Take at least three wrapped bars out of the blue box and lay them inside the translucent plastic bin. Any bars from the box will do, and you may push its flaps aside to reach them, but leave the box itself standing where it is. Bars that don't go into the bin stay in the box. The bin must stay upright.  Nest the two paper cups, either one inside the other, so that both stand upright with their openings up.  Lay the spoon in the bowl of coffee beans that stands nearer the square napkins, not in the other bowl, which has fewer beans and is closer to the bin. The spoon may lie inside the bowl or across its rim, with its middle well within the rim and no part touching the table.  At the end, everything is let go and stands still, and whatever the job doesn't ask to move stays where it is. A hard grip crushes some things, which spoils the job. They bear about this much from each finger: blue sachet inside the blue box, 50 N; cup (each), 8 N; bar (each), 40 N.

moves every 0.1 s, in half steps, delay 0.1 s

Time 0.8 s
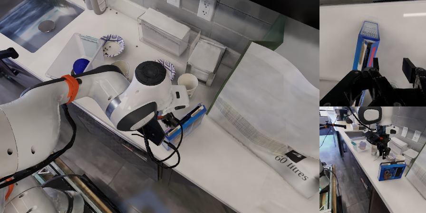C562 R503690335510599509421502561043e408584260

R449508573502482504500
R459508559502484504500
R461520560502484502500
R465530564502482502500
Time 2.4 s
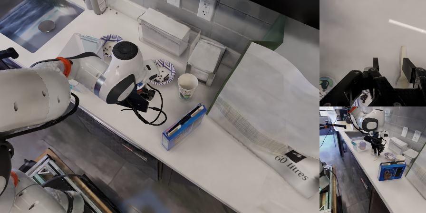C562 R479708369504599511405501530043e417585278

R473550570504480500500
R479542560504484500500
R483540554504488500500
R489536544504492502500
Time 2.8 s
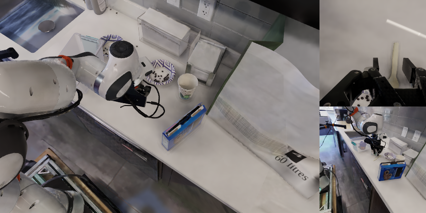C562 R475715375504599512403501522043e419587284

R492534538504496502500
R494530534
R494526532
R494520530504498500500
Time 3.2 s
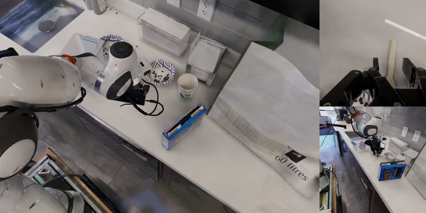C562 R473720379503599512402500520043e422588289

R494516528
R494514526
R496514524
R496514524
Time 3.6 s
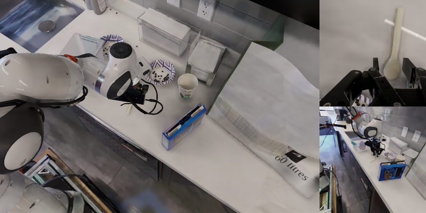C562 R472723381503599512402500519043e423590291

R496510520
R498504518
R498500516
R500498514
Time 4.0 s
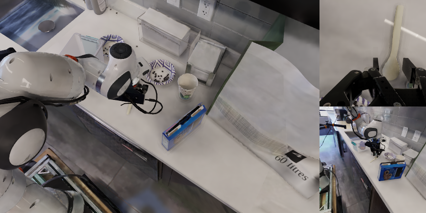C562 R472724382503599512402500518043e423590293

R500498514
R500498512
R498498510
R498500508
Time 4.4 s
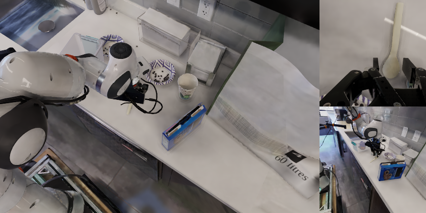C562 R472724383503599513402500519043e423590293

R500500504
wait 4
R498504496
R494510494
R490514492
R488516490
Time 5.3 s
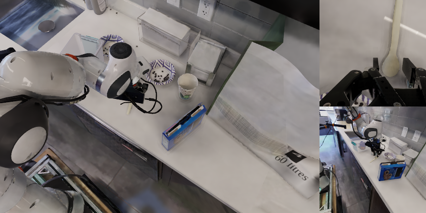C562 R472724384503599514402500520043e424591294

R484518488
R482518486
R482518484
R482518482
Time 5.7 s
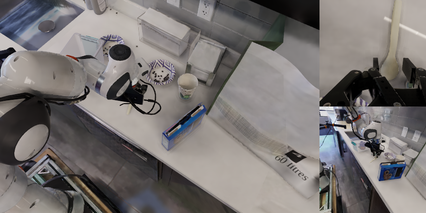C562 R471727384503599514402500520043e424591295

R484514482
R486516484
R490516488
R492518490
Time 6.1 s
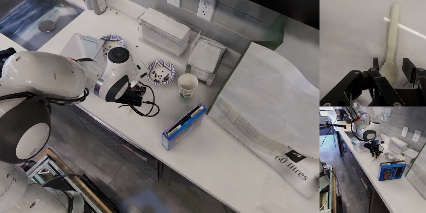C562 R469729383503599514402500520043e424591295

R492520490
R492522490
R492520490
R494520490
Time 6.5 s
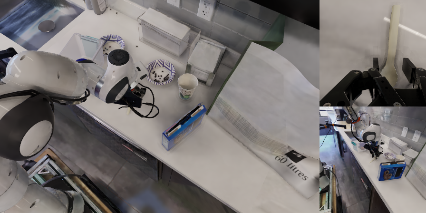C562 R469732383503599514402500520043e425592297

R494520490
R494518490
R494518490
R494520490
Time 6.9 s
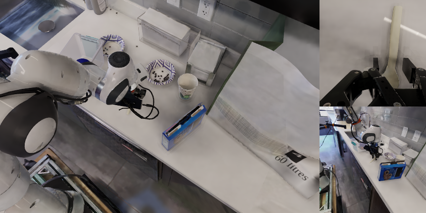C562 R469734383503599514402500520043e426593299

R494518490
R494520490
R494520490
R494522490
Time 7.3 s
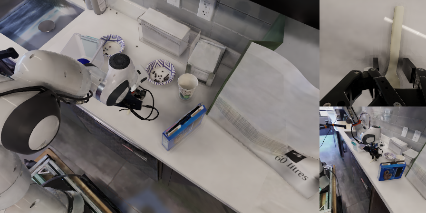C562 R469736383503599514402500521043e426594300

R492528488
R500500500500500500500
R500500500
hold
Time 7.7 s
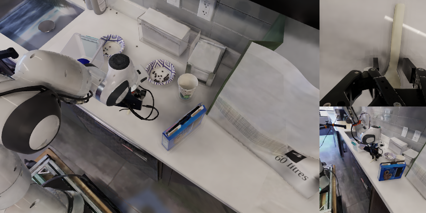C562 R470736384503599515402500521043e427594300

hold
R498496492
R496494484496498502500
R496494484496498502460
R496494484496498502460
R496494484496498502460
R494494482496498502470
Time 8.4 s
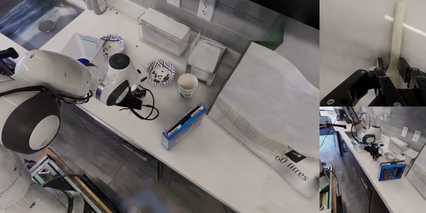C562 R470736384504599515402500521024e427594300

R494496480496498502480
R494496480496498502483
R494496480496498502483
R494496480496498502483
R494496480
R494496480
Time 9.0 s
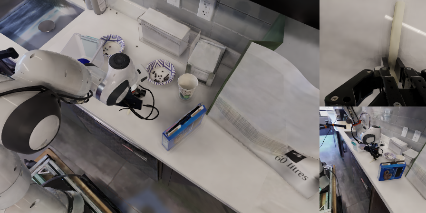C562 R470736384504599515402500521016e426594300

R496496482
R496496484
R500466488
R502438494
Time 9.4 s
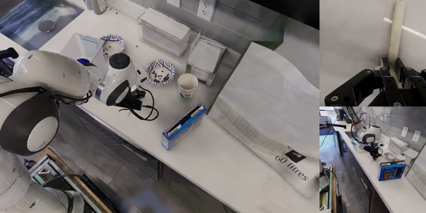C562 R469735382502599513402499521016e426593298

R522412494
R542398493
R568408491502500496490
R586424491502502496490
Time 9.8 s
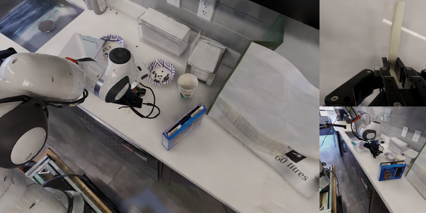C562 R471726380501599513402499521016e423590293

R598440495
R576464503
R574472527500502498490
R575474547
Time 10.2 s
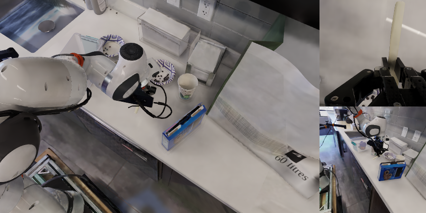C562 R482717377502599513403499523016e423589288

R583472563500504498490
R575478587
R561486605500504498490
R547492619
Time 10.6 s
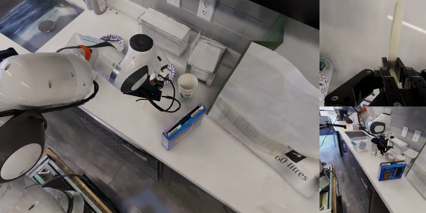C562 R490711382502599514403499524016e425590290

R533500602
R531498606498506498490
R533494606498508498490
R537490608498508498490
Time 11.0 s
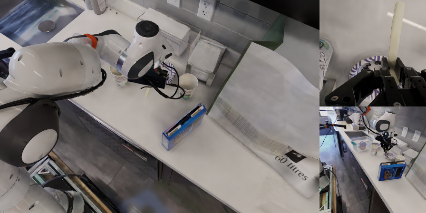C562 R493709393502599514403498525016e429593297

R537492600498508496490
R541506586498506496490
R541520574498504496490
R539528564498504496490
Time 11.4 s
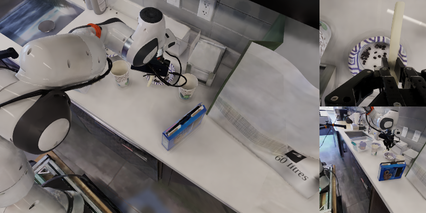C562 R495706403502599514404498526016e432597302

R537530556498504496490
R533526550498504496490
R531522546
R529518544
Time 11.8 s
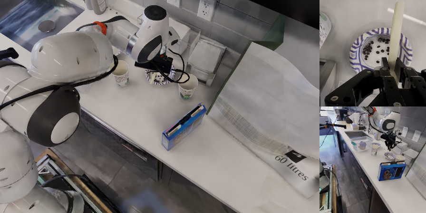C562 R498709408502599514404498527016e434600307

R529518542
R526518540
R524518536
R522516530
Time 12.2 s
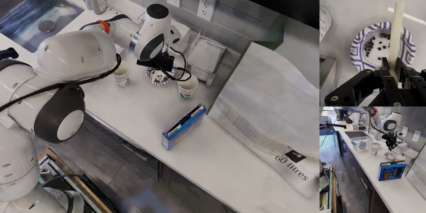C562 R500709410502599514404498527016e436602309

R518514526
R518512524
R516512522
R514512520
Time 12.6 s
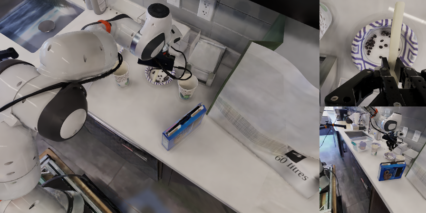C562 R501710412502599513404499527016e436604310

R508510516
R502506510
R498500506
R498496500
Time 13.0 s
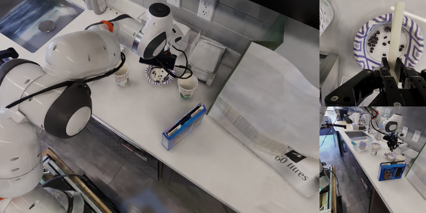C562 R503712414504599513404500528016e438606312

R496494498
R498496496
R496498494
R498498494
R498498494
R498498494
R498498494
R498498494
R498498494
R498498496
R498498496
R498498496
R498498496
R498500496
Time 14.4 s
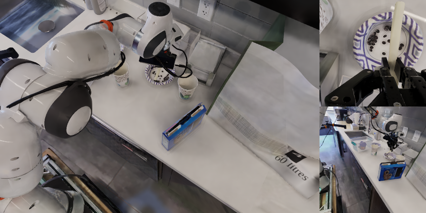C562 R503711414504599513404500528016e438606312

hold
hold
hold
hold
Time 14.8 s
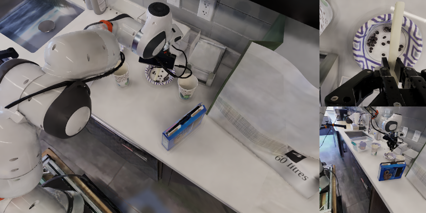C562 R502712414503599513404500528016e437606312

hold
R498524504
R496542506
R496546508
R498552514
R502552520
R504550522
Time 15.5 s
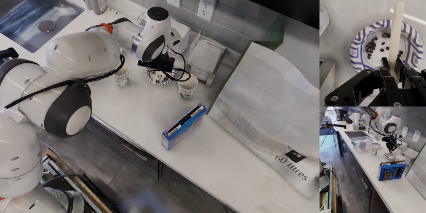C562 R501716412503599511404500528016e438606313

R506542522
R506538522
R506534520
R506532520
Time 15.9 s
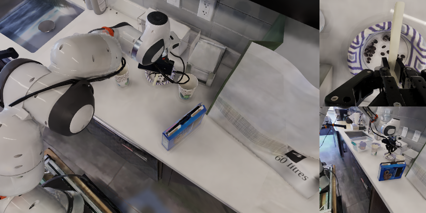C562 R501721413503599511404500528016e438608314

R504532520
R504528520
R504526520
R504526520
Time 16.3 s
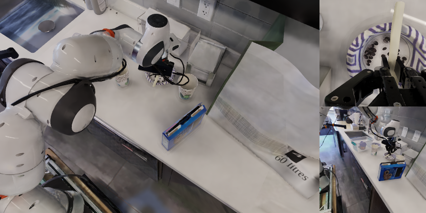C562 R501723413503599511404500528016e439609315

R504522520504500498515
R504520520504500498515
R504518518504500498515
R506516518504500500508
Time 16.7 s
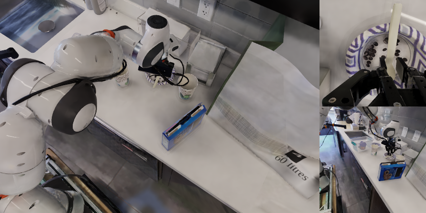C562 R501724413503599511404500528027e439609316

R506514518
R506514516
R504510514
R504504512
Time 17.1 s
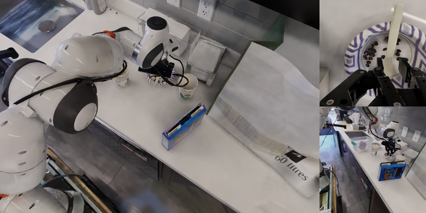C562 R501726414504599512404500528031e439610316

R504498510
R504496508
R502496504
hold
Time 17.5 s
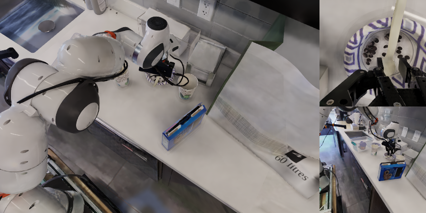C562 R502726415504599513404500528031e440611317

hold
R496500496
R496500496
R498500496
R498500496
R498500496
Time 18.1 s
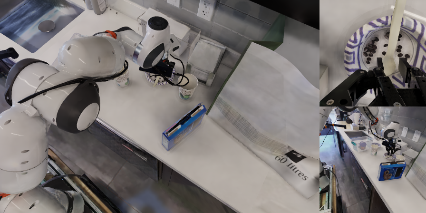C562 R501727416504599513404500528031e440611317

hold
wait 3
R500478500
R500458500
R512424486496506496508
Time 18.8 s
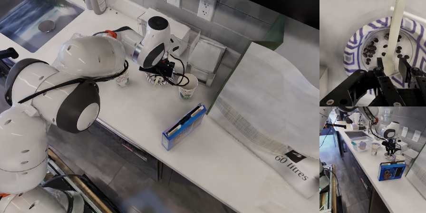C562 R501726416503599513404499528031e440610316

R522394472492512494508
R543386443484522490506
R563390423478530486500
R571398413476534482500
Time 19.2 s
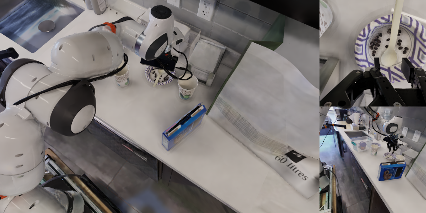C562 R506712411505600508406502534039e439607314

R571404413474536482500
R557432431480528484500
R543458449484522486500
R532480464488516488500
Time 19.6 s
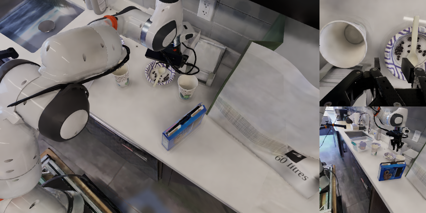C562 R515701401510600498411509544039e438605311

R524494472490512490500
R522496476492510490500
R522496480494510490500
R522494480494510490500
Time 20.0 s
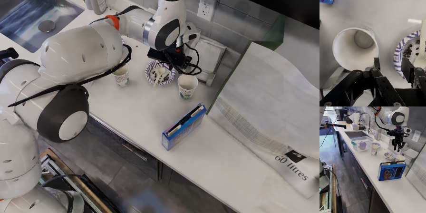C562 R518700398511599495413512547039e438604310

R522494480494510490500
R518496482494508492500
R514496486494508492500
R512496490494506492500
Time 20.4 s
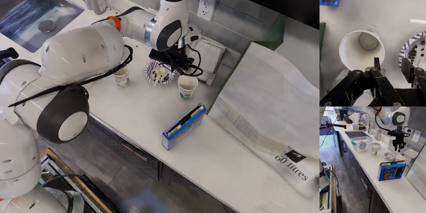C562 R520699396512599493414513548039e438604310

R510496494496506492500
R510496494496506492500
R510496496496506492500
R508496496496504494500
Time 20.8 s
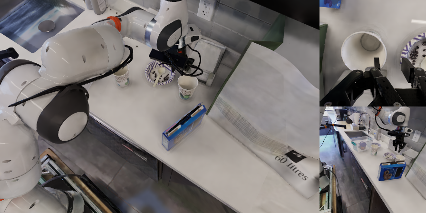C562 R521699395512599492414515549039e438604310

R504498498
hold
hold
hold
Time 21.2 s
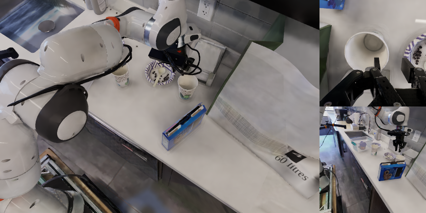C562 R521699395515598491415517550039e437604311

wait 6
R498516500
R498534498
R500548498
R502554498
R504548498
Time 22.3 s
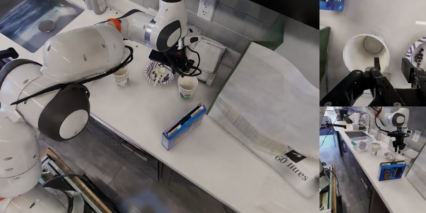C562 R521702394514598489415518550039e438606312

R504540498
R504532496
R504528496506500498500
R504524496506500498500
